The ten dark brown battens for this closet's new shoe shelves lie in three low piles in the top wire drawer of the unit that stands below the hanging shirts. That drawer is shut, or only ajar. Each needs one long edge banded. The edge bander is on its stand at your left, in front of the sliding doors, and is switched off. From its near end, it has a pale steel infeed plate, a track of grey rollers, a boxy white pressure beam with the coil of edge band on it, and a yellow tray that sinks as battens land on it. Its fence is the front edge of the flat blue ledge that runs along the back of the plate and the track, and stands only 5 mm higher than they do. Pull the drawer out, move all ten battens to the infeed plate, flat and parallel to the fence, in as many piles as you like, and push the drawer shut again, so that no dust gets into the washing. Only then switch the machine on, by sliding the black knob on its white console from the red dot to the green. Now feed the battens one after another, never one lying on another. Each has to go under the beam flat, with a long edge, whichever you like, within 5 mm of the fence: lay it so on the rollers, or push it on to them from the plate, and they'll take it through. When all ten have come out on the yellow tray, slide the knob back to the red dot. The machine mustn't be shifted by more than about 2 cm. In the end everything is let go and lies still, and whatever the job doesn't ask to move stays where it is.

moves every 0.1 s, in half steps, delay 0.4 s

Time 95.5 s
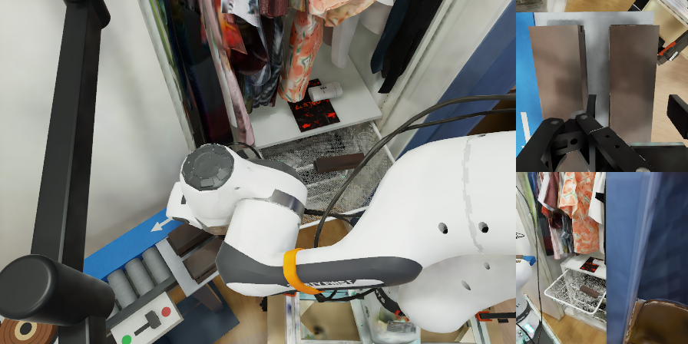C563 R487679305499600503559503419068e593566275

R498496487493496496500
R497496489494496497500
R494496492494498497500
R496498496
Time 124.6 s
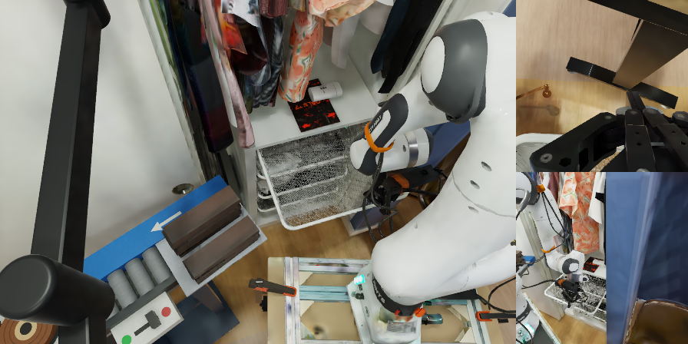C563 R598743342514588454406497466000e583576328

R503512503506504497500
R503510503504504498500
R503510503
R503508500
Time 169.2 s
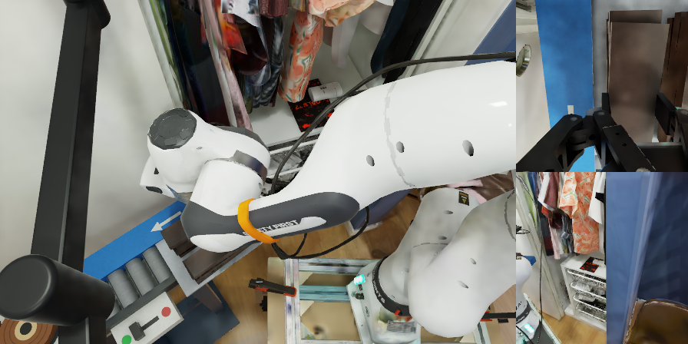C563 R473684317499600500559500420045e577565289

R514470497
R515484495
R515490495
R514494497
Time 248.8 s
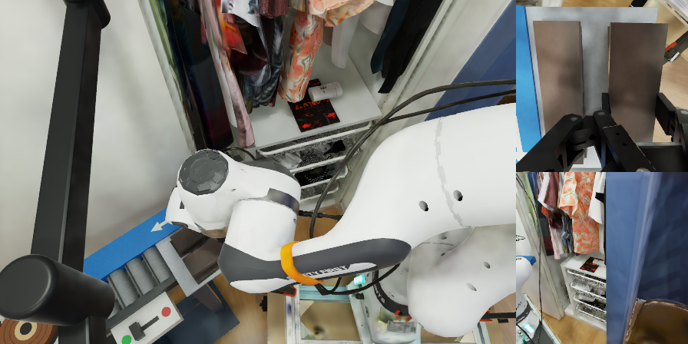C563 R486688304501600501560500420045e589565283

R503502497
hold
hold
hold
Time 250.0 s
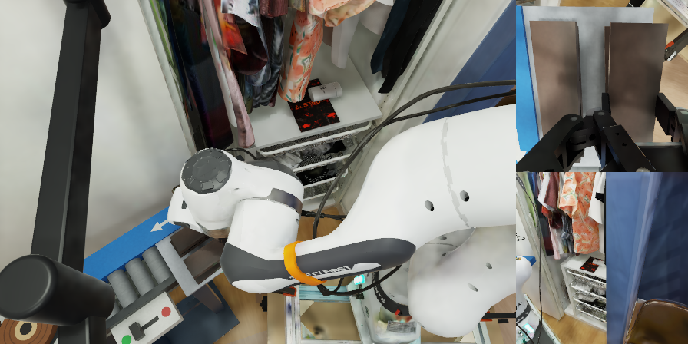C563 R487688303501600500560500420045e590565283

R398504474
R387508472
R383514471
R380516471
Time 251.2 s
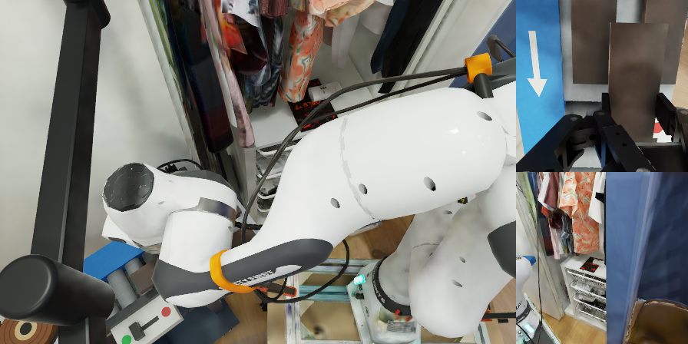C563 R458687294498600499562500422045e566567288

R390518475503506494490
R416518482503506494490
R430536487504506496490
R444548492504506496490
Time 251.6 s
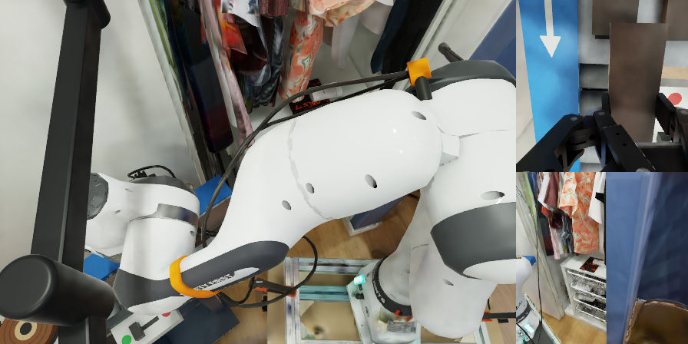C563 R443687290498600498563500422045e554571290

R456550495504506496490
R466550496504504496490
R470548497504504498490
R474542498504506498490
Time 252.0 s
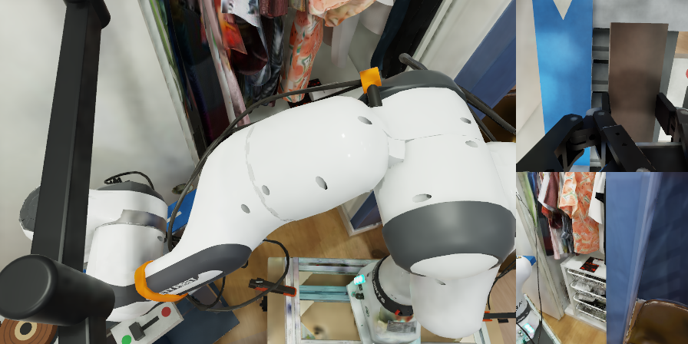C563 R433689287498600498563500422045e545576292

R476538500504506501490
R476528500504506501490
R473526503504504501490
R473526505503504503490
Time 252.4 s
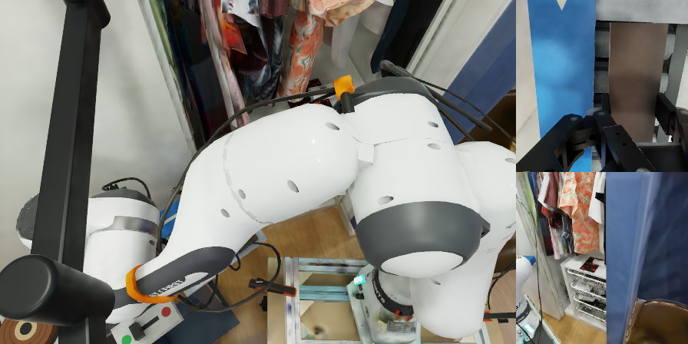C563 R432695287501600498563498422045e540578292

R472526507503506503490
R472530510503506503490
R474526511504506501490
R475522510506504503490
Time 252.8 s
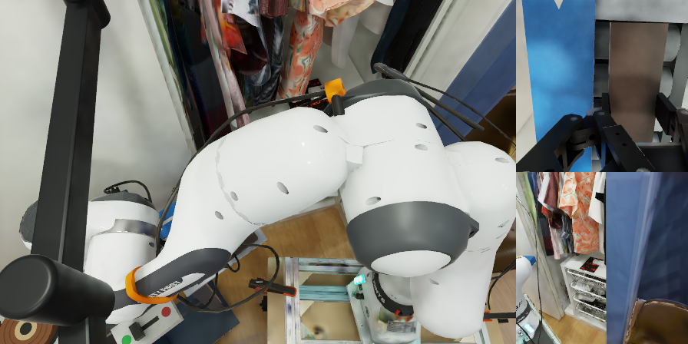C563 R432698287501600498563498422045e539579293

R475516507506504503490
R476514505503504503490
R478512504503506503490
R478512504503506503490
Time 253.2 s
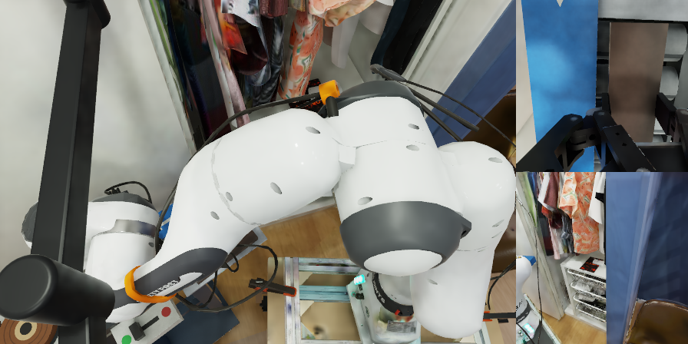C563 R431700288501600498563498422045e538580293

R480512504
R486510501
R493506499
R497502497
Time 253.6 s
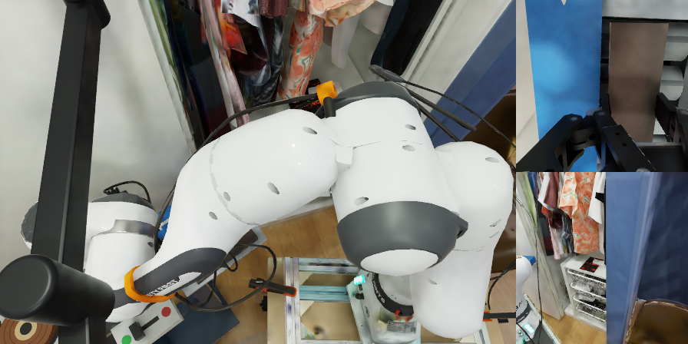C563 R430700288501600499562499422045e537581293

R500498497
R501496499
R503496500
R503496500
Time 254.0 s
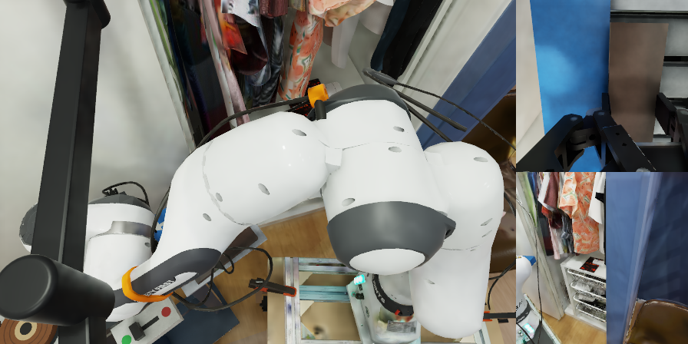C563 R428702289500600500561500421045e535582294

R504498501
R504498501
R504498501
R504498501
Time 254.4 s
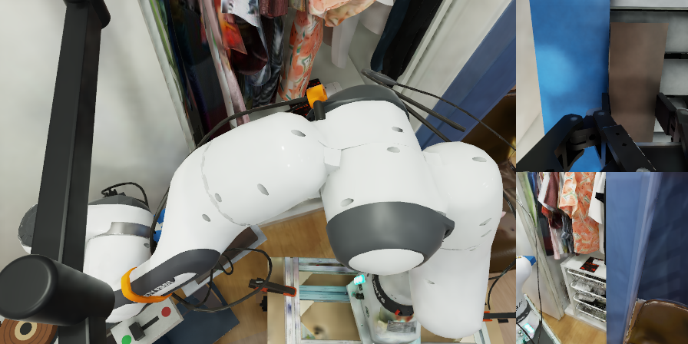C563 R427702288500600500561500421045e535583294

R504498501
R504498501
R504498501
R504498501
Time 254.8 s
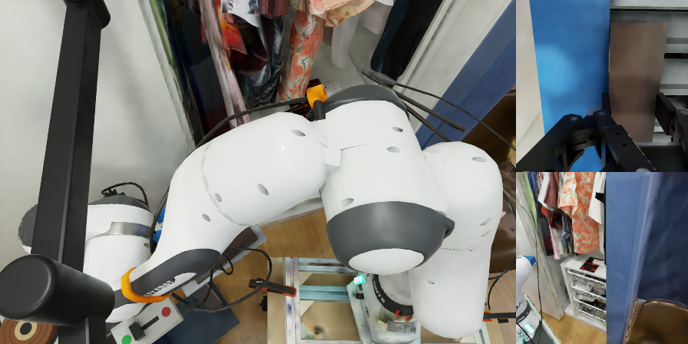C563 R427702288500600500561500421045e535583294

R504498501
R504498501
R504498501500500500523
R504498501500500500523
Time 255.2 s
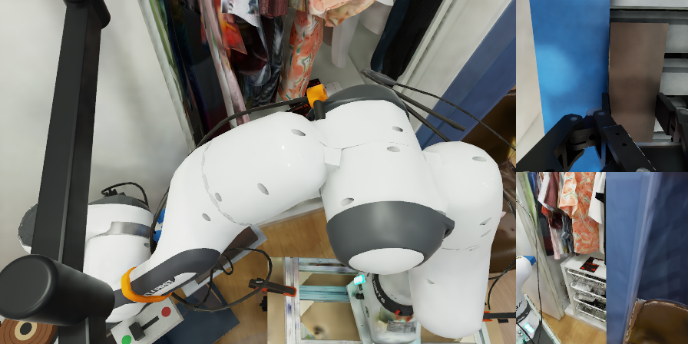C563 R427702288500600500561500421045e535583294

R504498501500500500523
R506500500501498499516
R506504497501498499507
R506506497
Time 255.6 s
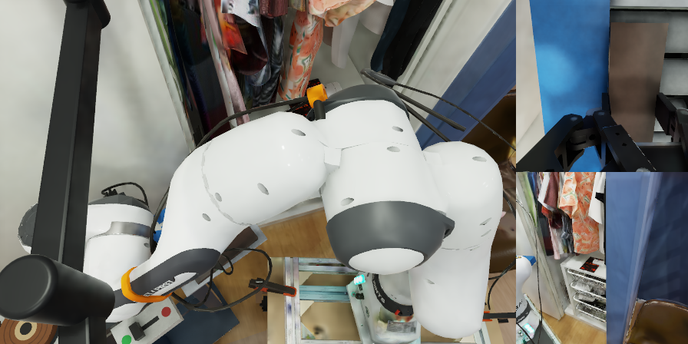C563 R427702288500600500561500421049e535582294

R503504497
hold
hold
hold
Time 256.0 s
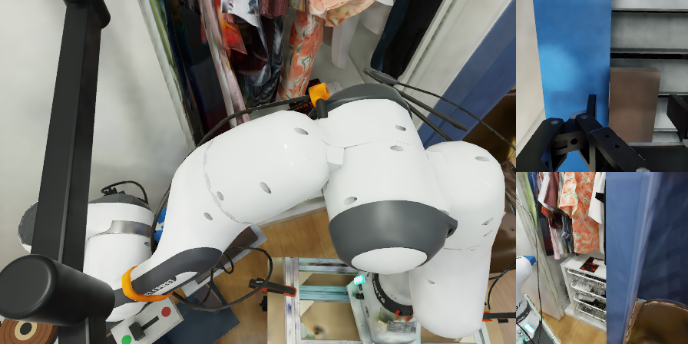C563 R428701289500600500561500421068e535582294

hold
hold
hold
hold
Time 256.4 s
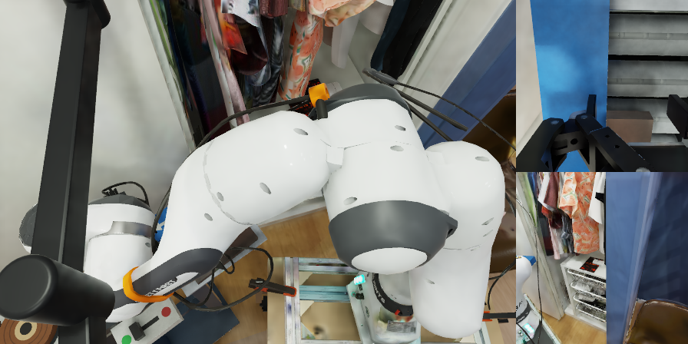C563 R428702288500600500561500421068e535582294

R500478500
R501456499
R520442508
R536434517
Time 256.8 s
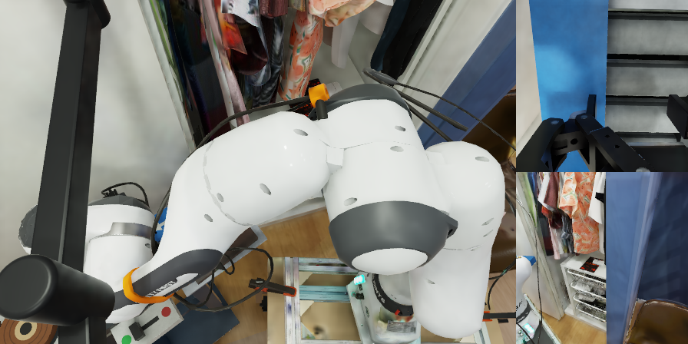C563 R428702288500600500561500421068e535582294

R558444532
R578458542
R588472546
R594486548494500497500
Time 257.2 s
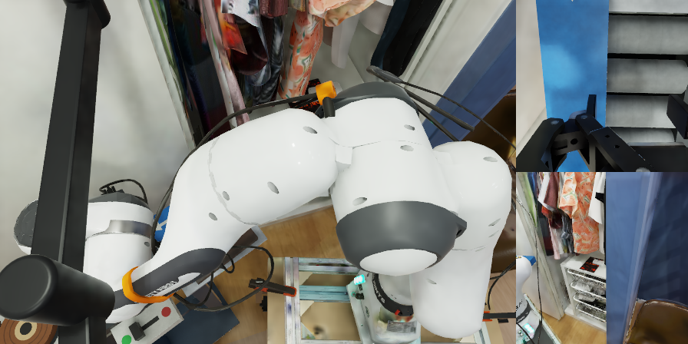C563 R428697289500600501561501421068e538580293

R595494547
R591500546
R588504546494500503500
R585504546495500506500
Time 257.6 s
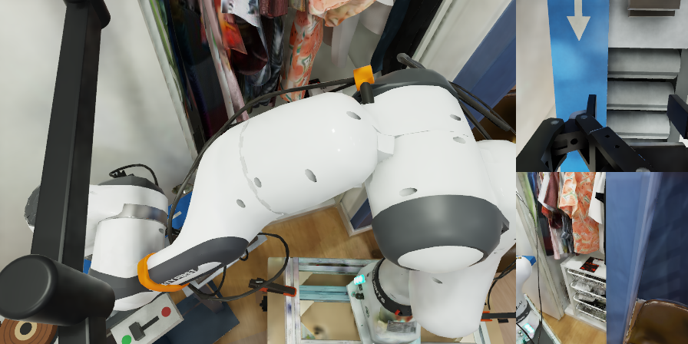C563 R438690296501600503561502421068e547575293

R581506545496500507500
R583504546496500507500
R580504546496500507500
R573504542496500507500
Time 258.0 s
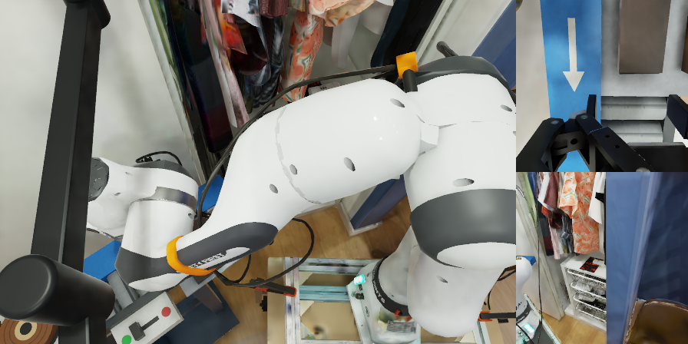C563 R451691304503600502560500420068e556571293

R555502532496500507500
R545500525496500507500
R536500520496500507500
R532500519496500507500
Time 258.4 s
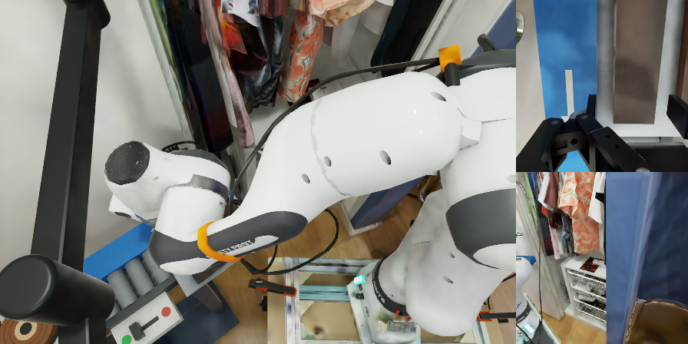C563 R462692310503600502560500420068e563568292

R526502516496500507500
R522502515496500507500
R518500513496500507500
R513500512496498507500
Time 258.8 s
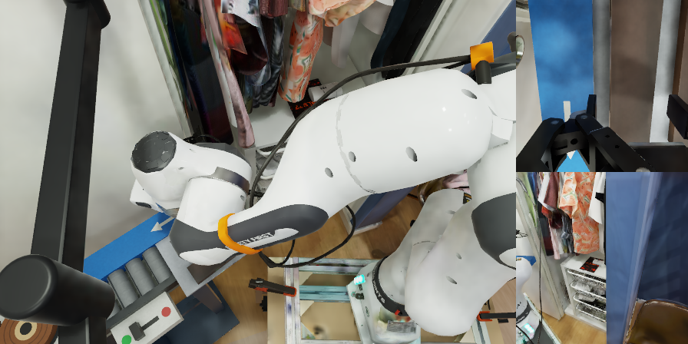C563 R470693315503600502560500420068e569567291

R513500512496498507500
R513500512497500506500
R509500508496500504500
R503498506497500506500
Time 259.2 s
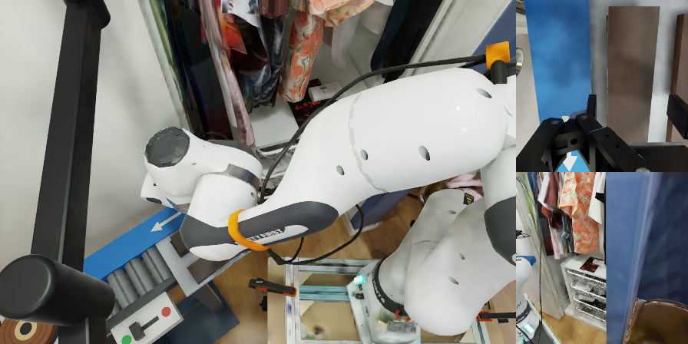C563 R473693317502600502559500420068e571566290

R499498504496500507500
R497498503496500507500
R497498503496498507500
R497498503497498506500
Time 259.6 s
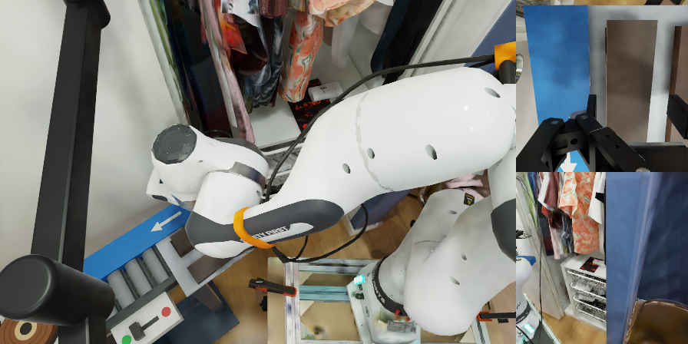C563 R475693318503600502559500420068e572566290

R499500504
hold
hold
hold
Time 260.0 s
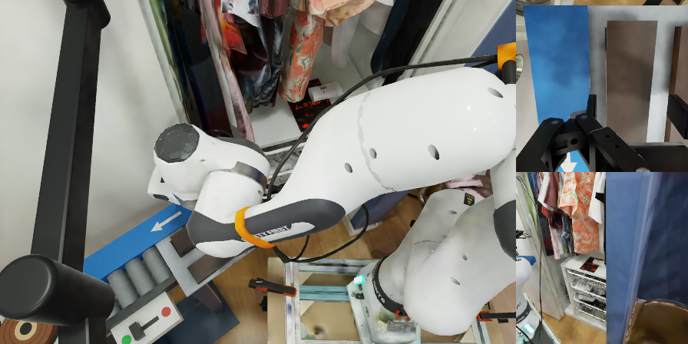C563 R475693318501600501560500420068e573566290

hold
hold
hold
hold
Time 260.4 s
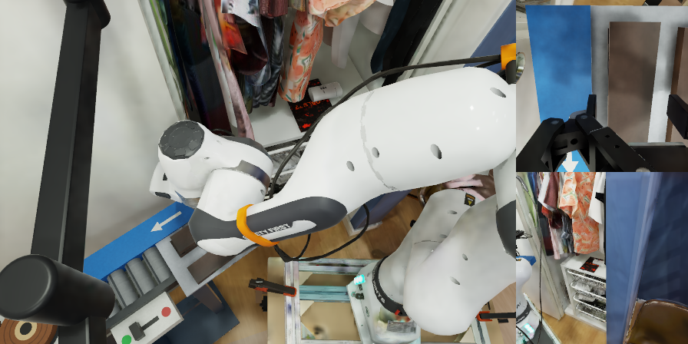C563 R475693319500600501560501420068e573566290

R499518499
R499534499
R499536499
R496530499
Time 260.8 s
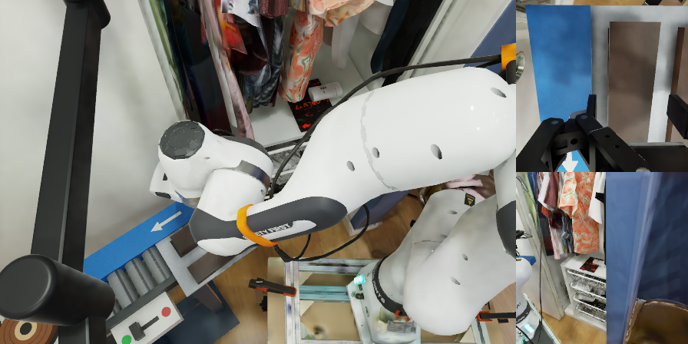C563 R475693319500600501560501420068e573566290

R494520500
R493512502
R493508502
R493508502
